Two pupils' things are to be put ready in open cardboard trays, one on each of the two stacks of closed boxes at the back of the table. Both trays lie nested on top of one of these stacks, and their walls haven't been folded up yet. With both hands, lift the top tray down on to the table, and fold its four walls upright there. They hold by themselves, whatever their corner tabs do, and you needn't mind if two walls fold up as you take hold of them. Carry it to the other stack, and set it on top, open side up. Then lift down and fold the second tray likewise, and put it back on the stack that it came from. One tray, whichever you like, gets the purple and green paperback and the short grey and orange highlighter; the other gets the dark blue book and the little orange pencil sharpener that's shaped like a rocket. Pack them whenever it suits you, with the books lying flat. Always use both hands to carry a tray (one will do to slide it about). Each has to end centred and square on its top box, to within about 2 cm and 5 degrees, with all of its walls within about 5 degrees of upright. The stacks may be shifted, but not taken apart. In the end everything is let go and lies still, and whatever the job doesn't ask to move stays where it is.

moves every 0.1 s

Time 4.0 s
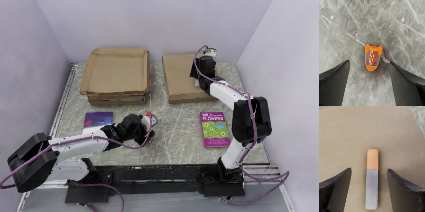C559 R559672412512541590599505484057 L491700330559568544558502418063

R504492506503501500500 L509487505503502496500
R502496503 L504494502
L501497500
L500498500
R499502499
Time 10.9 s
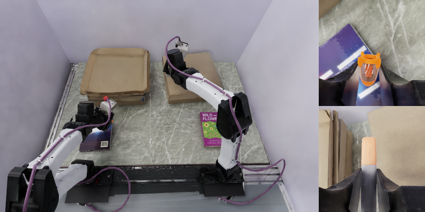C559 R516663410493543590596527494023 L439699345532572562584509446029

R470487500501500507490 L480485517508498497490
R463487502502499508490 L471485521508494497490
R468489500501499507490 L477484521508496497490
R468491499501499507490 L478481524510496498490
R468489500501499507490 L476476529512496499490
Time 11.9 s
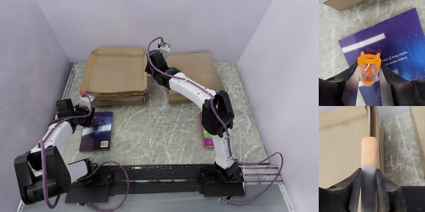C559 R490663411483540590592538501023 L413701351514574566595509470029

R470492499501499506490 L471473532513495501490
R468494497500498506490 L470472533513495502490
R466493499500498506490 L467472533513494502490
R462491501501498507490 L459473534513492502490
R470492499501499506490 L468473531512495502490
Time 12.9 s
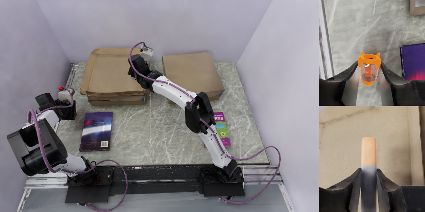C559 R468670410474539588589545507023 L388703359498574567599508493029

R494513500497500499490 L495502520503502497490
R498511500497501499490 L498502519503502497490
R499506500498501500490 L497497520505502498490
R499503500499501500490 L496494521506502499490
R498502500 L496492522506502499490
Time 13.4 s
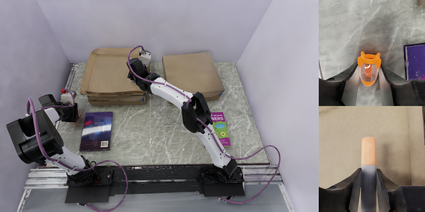C559 R467676410475542587591542506023 L388712358503580560600502493028

R499502500499501500490 L496489522507502499490
R499503500 L496488522508502500490
R498504500498501500490 L498491519507502499490
R498503500 L498494518506501498490
R498504500 L499497516504501498490
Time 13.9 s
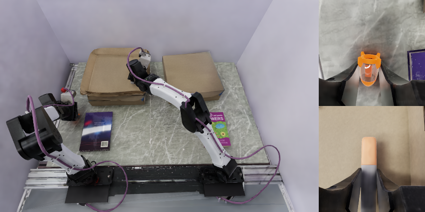C559 R467680410476544586591541505023 L387712361503579561600502492028

L500497514504501498490
R499494500 L502497511503501498490
R499492500 L503497508503501498490
R499492500 L503497508503501498490
R499492500 L503497508503501498490
R499492500 L503497508503501498490
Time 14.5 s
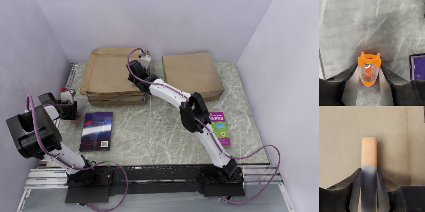C559 R467681410476545586591541504023 L386712362503578562600502492028

R499492500 L503497507503501498490
R499492500 L503497506502501498490
R499493500 L503497504
R499495500 L503497504
R500498499 L502497502
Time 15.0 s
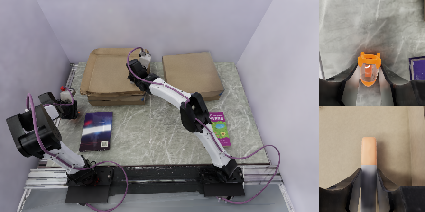C559 R467680410476545586591542504023 L386712363504578563600501492028

L502497502
L501497501
L501497501
L500498501
L500498501
L499498501
L499498501
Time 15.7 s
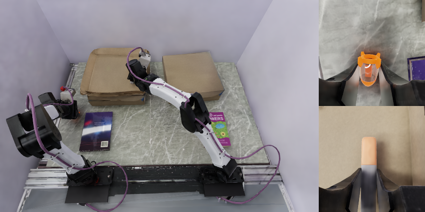C559 R467680410476545586591542504023 L387712363505577563600500492028

L499498501
L499498501
L499498501
L499498501
R500498500500500499518 L498496501501500501518
R500497501500500500518 L498495501502500502518
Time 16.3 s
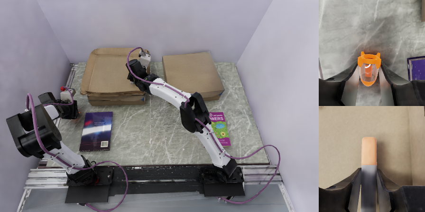C559 R467680410476545586591542504031 L387712363505578563600500492037

R500488501502500501516 L499480499505500504517
R500480500503500502500 L501465498509500506500
R501470501505500503500 L509456488507500504500
R502461501507499503500 L517455477504500501500
R504457502508499502500 L518461475499499497500
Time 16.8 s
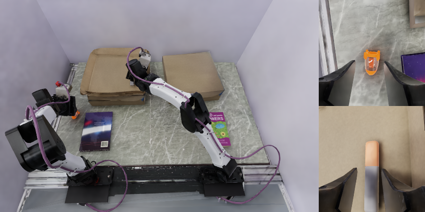C559 R467678410476544587591542504039 L387697363501571570599507492046

R507453503509500501500 L517468477495498493500
R510455504510500500500 L512467484495498492500
R513463504509500498500 L504460495498497494500
R516471504508500496500 L500455500501496497500
R517476504507501495500 L498456502502496498500
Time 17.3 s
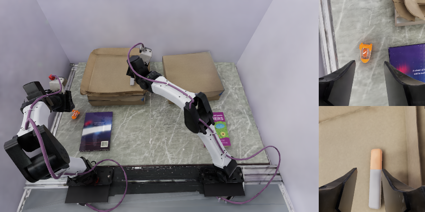C559 R469670410477539589591540507039 L390683361504573568600500494046

R518478505507501495500 L497458502502495498500
R522477506507501494500 L497459509503495498500
R526477507507502493500 L497459515504494498500
R529474509508502493500 L497461520504494498500
R530475509507503494500 L501471528502494497500
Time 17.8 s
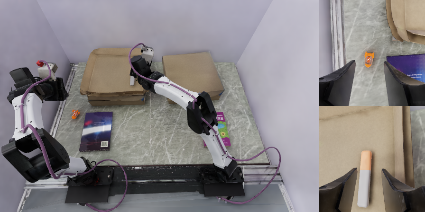C559 R475669410481538591595531507039 L388665367501568574600499499046

R530478508506503495500 L505483534500495496500
R527481507505503496500 L507492534498495496500
R520483506504502497500 L508499536497495495500
R514483505504501499500 L508500537497494496500
R509484505504500500500 L510501540497495496500
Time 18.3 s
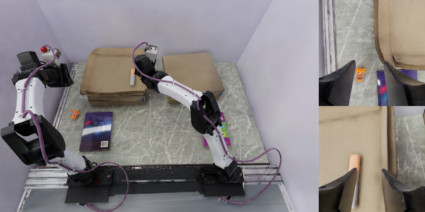C559 R481668411485537592596527505039 L394662382506568573600492499046

R508484504504500500500 L511503542497495496500
R508483504503500500500 L510503542498495496500
R508482504503500501500 L509504543498495497500
R507484504503500501500 L504503529498495498500
R505488503 L505504530498495498500
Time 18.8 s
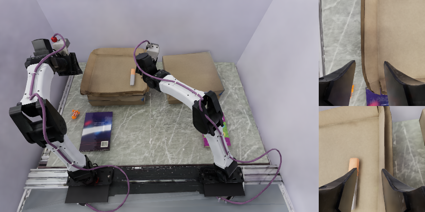C559 R483664412485534593596527506039 L400663397510570571599485500046

R501496501 L505506531498495498500
R498504500 L507506538499496498500
R497508499 L505508530499496499500
R497508499 L505510525499497500500
R497507499 L501507521
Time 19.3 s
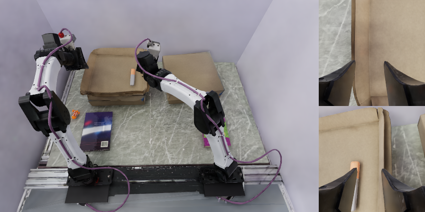C559 R483662412485533593596527506039 L404665408513570570598481501046

R497507499 L499503523501498502500
R497507499 L499503522502498502500
R497507499 L499505518
R498506499 L499505515
R498507499 L498503514501498502500
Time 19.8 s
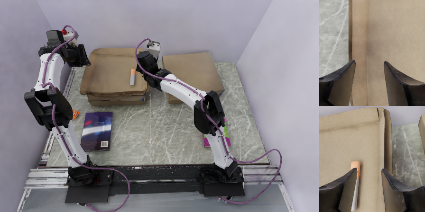C559 R483662412484533593596528506039 L405666415513569571598480501046

R498506499 L497503513501498502500
R499506499 L497504512501498502500
R499506500 L497504512501498503500
R500506500 L498504510501499503500
R500506500 L498503508501499503500
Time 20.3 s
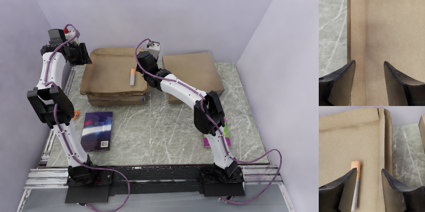C559 R483662412484533593596528507039 L406667418514569571598480500046

R500506500 L496502506501498503500
R500505500 L495501505501498503500
R500505500 L495501505501498503500
R500505500 L495501505
R500503500 L497501504
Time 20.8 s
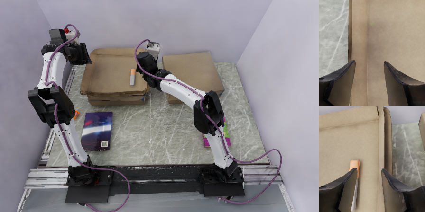C559 R483663412484534593596527506039 L405667419512569571598482501046

L498500503
L499499503
L500498502
L500498502
hold
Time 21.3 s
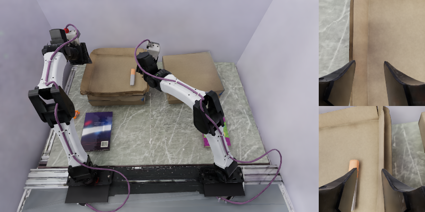C559 R483664412485534593596527506039 L405667420511569572598482502046

hold
hold
hold
hold
R500499500500500500540 L500501499499500499540
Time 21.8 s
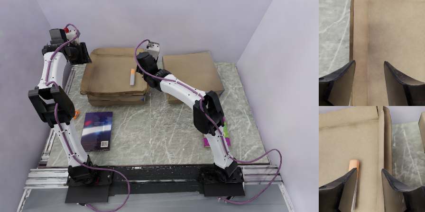C559 R483664412485534593596527506045 L405667420511568572598483501051

R500499500500501500540 L500501499499500499540
R500499500500500500537 L500501499499500500530
R500499500500501500511
R501498501501501501507
R500498501
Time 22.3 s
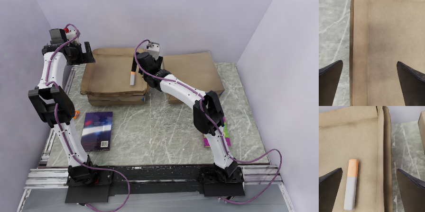C559 R483664412485535593596526506087 L405667420511568572598483501087

R500498501
R500497501
R497502495500502497500 L503510496496501500500
R495506490498504493500 L505519494493502500500
R494512490497504492500 L506522495493502500500
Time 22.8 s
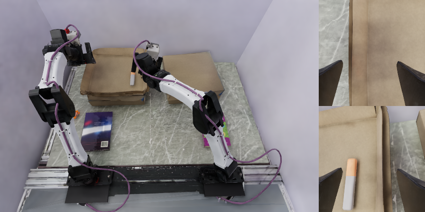C559 R483665411487535593597524504087 L406669419512570570598482502087

R493516492497502492500 L505522496493502500500
R498517496497502494500 L503517497495502500500
R503514500498502495500 L501512497497501500500
R504509501499502496500 L500508498498501501500
R503503501 L499505498
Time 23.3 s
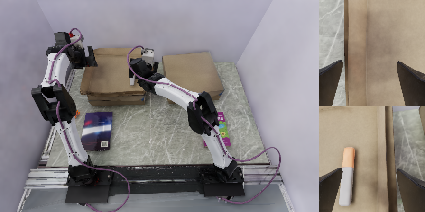C559 R480672409490540591598518503087 L407674419513574566598481502087

R503503501 L499507498
R503504501499501498500 L500508498498501500500
R503507501499501497500 L500510498
R502510500498501497500 L500511498
R503510500498501497500 L499511498
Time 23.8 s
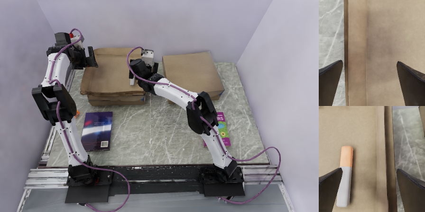C559 R480675409490541591599517503087 L407675419513574566598481502087

R503506500 L499509498
R503501500 L499509498
R502499501 L499509498
R502498501 L499509498
R502498501 L499509498
R502498501 L500509498
